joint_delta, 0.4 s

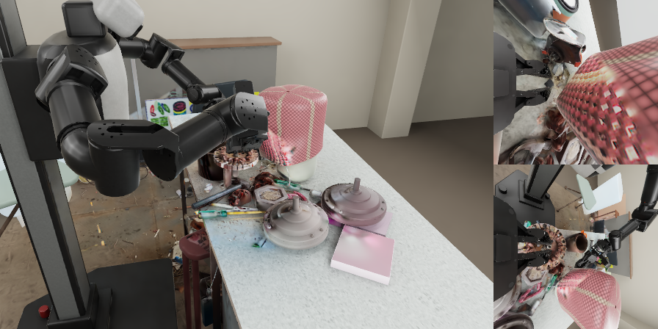R joints -53 -71 51 -118 -46 30 58, 400 -129 224, 1 76 -65, 100 -1 -1, 12. L joints -72 56 -101 -100 84 12 19, 562 156 41, 66 -38 -64, -50 -87 -1, 23. Camera 197 -1088 720, 21 85 -49, 97 -23 2

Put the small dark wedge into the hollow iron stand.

R500500500500500500500488 L405612578299712709670477
